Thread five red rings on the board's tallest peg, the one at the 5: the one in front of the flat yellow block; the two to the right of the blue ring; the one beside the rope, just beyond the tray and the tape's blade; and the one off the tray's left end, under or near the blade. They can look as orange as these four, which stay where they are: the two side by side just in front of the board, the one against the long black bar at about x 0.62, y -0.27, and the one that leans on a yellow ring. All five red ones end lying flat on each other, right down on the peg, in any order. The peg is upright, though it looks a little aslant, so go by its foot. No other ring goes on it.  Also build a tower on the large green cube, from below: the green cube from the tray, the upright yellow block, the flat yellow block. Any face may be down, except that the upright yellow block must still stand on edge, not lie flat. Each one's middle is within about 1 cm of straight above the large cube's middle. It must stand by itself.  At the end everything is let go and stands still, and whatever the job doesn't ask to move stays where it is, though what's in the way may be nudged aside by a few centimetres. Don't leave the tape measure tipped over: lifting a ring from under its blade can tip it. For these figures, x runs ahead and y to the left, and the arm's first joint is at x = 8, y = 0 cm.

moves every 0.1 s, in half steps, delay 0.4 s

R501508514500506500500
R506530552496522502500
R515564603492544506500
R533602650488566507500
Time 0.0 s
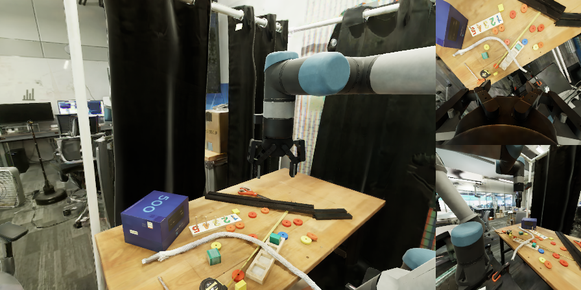C514 R536564382501600500600499504085

R560636677486584509500
R590664686481596511500
R618682674479600513500
R635688650479598513500
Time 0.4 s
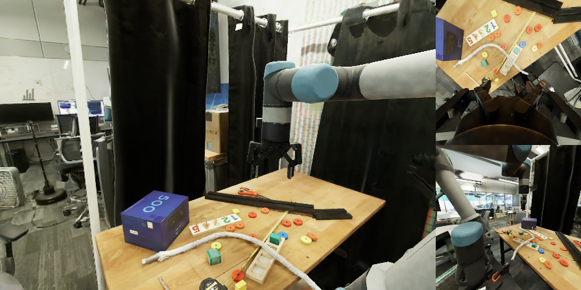C514 R539573398497600497598502482085

R643684617481592511500
R632666582483582511500
R608634549486564509500
R567588521490540508500
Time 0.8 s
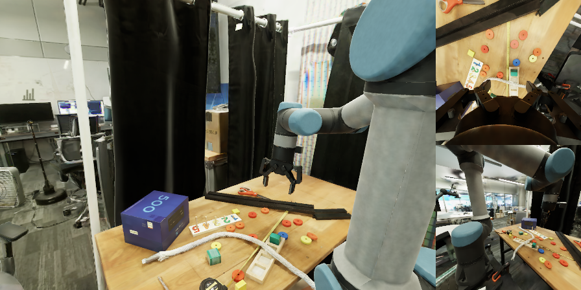C514 R558603431486599491570504428085

R528542503494518504500
R504514494
R498506494
R498506494
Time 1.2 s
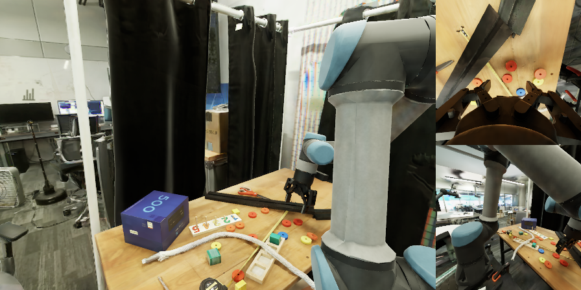C514 R579627444476597491533500406085

R498506494
R498504494
R498502496
hold
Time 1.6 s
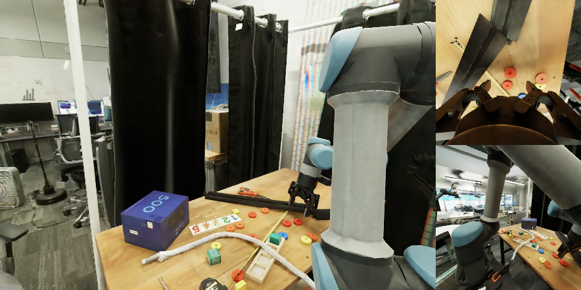C514 R579629444475597491531499405085

hold
hold
R504518500
R508552500
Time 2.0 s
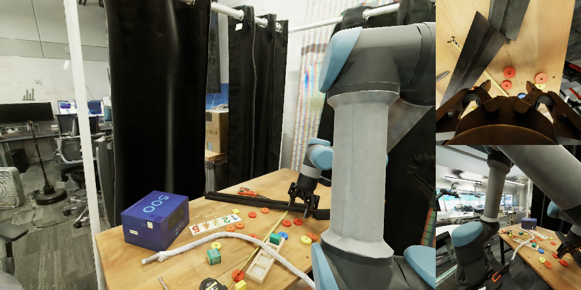C514 R579629443475596491531499405085

R510566500
R506544500
R502514500
hold
hold
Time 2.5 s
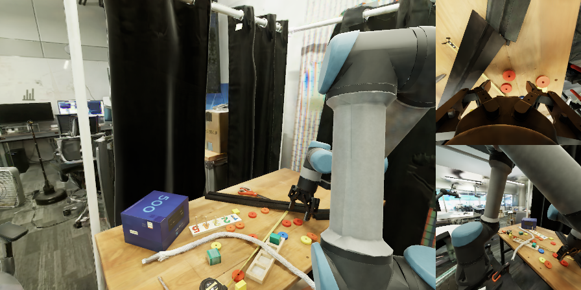C514 R580636443475596491531499405085

hold
R500500500500500500460
R500500500500500500460
R500500500500500500460
R500500500500500500460
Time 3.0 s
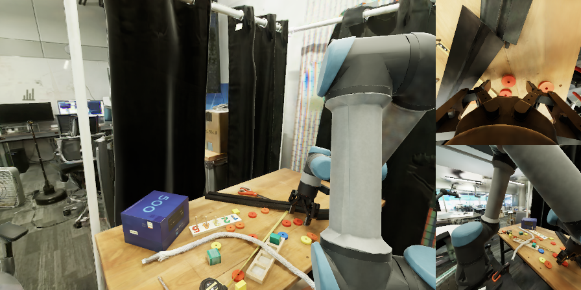C514 R580638443475596491531499405085

R500500500500500500470
R500500500500500500480
R500500500500500500489
R500498498500500500492
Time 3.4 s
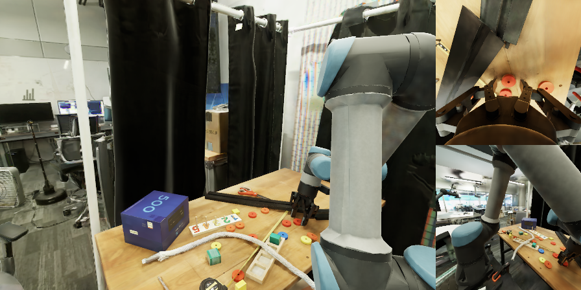C514 R580638443475596491531499405044

R500498500500500500492
R500498500500500500492
R502486500
R502474500
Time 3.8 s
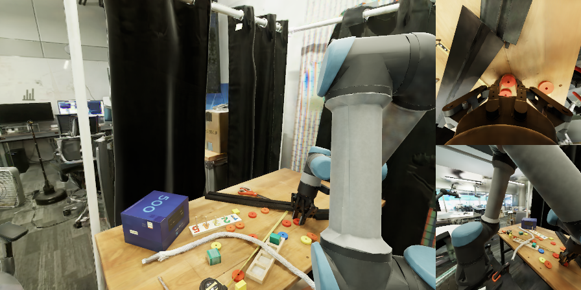C514 R580638443475596491531499405033

R502464502
R500464504
R500462504
R502462504
R502460504
R502470504
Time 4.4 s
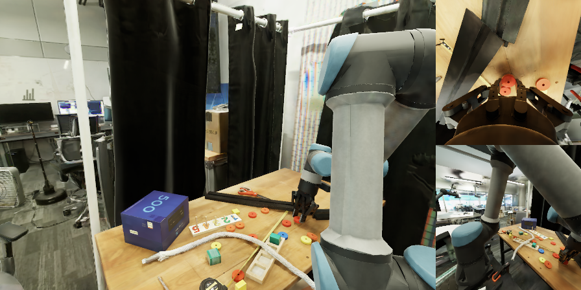C514 R580634443475596490531498405033

R500482504
R502492506
R502494506
R502494504
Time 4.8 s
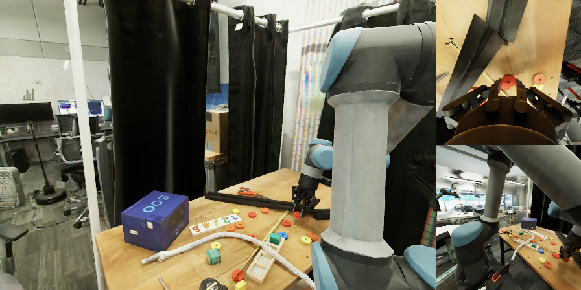C514 R580628442475596490531498405033

R500494504
R500496502
hold
hold
R492498504
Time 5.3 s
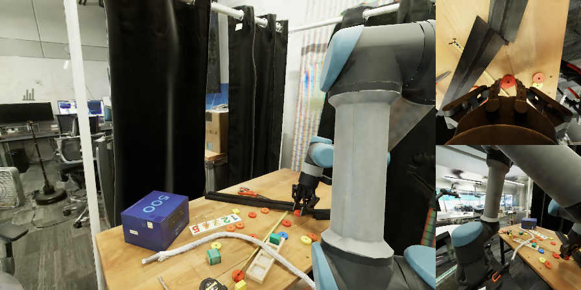C514 R580627443475596490531499405033

R469498511500502498490
R437496521500504496490
R401496528500508496490
R368492532502510496490
R337492529502512496490
R313490520502512498490
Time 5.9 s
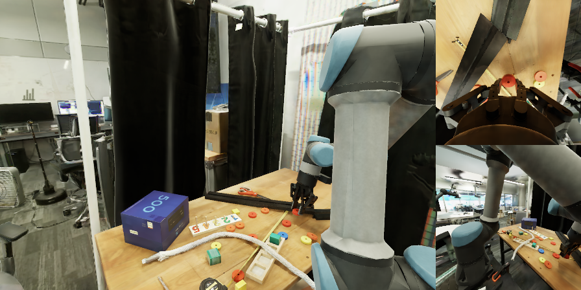C514 R576626445476597491530499405033

R293490507500514498490
R282490490500514500490
R277490474500514502490
R284492456500514504490
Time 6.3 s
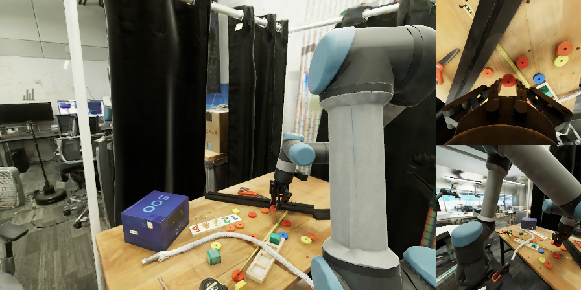C514 R549624450478597494523499403033

R296490445500512504490
R319492438500510504490
R347494439498508504490
R384498447498508504490
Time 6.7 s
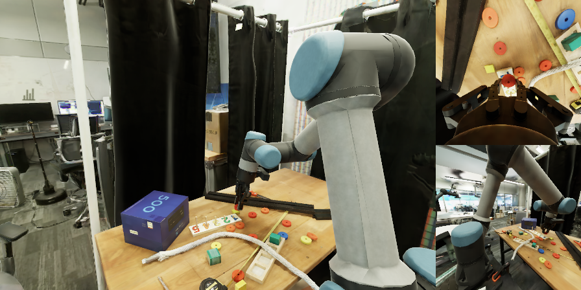C514 R509622446477597496515500401033

R428500465
R469502483
R492504498
R498504500
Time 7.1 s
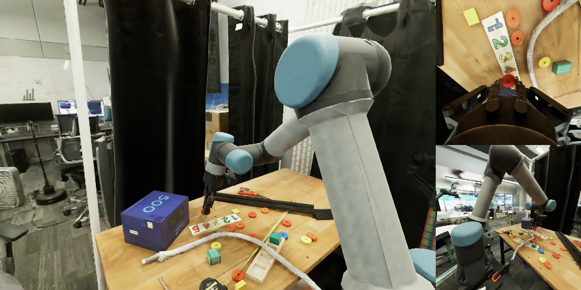C514 R480620435474597497509499400033

R498504500
hold
hold
hold
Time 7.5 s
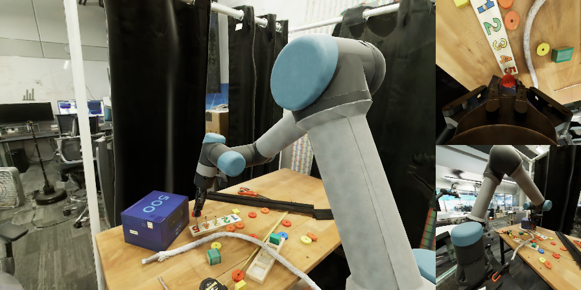C514 R477620433474596497508499400033

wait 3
R500502498
R500504498
R500506496
R500508496
R502508494
R502510494
R502508494
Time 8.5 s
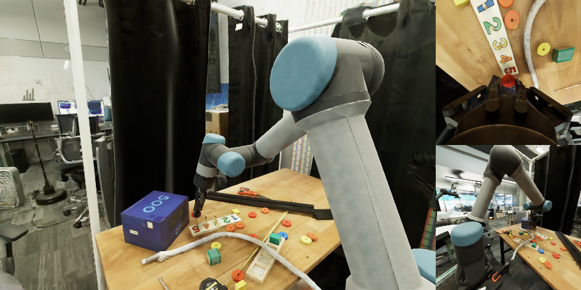C514 R476620433474596497508499400033

R502508494
R502508494
R502510496
R502510496
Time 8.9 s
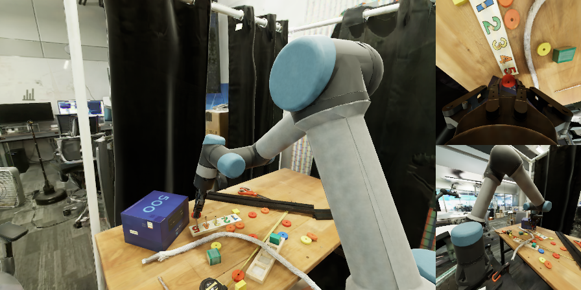C514 R476621433474596498508500400033

R502510496
R502510496
R502508496
R504508494
